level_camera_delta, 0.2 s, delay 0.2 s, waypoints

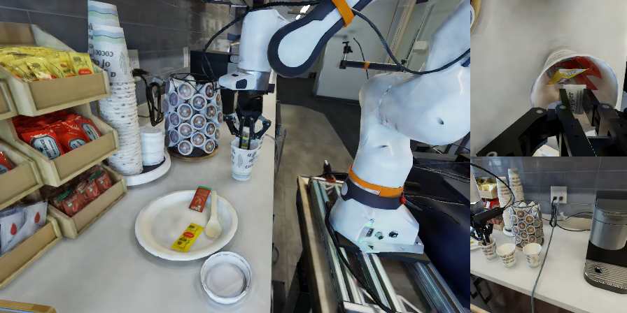R 54 281 619, 0 100 -1, 98 0 -21, 22. Camera 393, 4 46 89, 100 -9 0

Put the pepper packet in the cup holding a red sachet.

R500499501500499500509
